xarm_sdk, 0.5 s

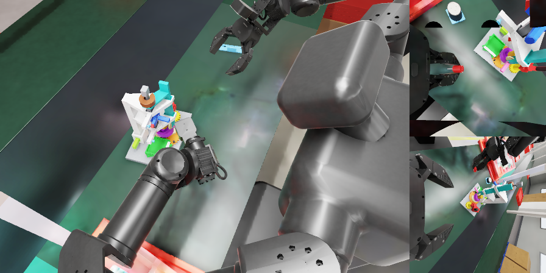R 398 -317 190, 40 57 -71, 82 -57 0, 108. L 289 0 70, 14 -17 -97, -65 -76 4, 25. Camera 101 321 886, 25 -46 -85, -88 -47 0
right.set_servo_cartesian([398.0, -316.9, 190.4, -180.0, -44.6, 54.9])
right.set_gripper_position(849)
left.set_servo_cartesian([288.7, -0.2, 70.2, 177.4, -12.6, -39.7])
left.set_gripper_position(196)

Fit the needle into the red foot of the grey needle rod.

right.set_servo_cartesian([398.1, -316.9, 190.5, -180.2, -44.5, 55.1])
right.set_gripper_position(850)
left.set_servo_cartesian([323.0, -2.0, 79.3, 180.1, -32.4, -35.2])
left.set_gripper_position(0)
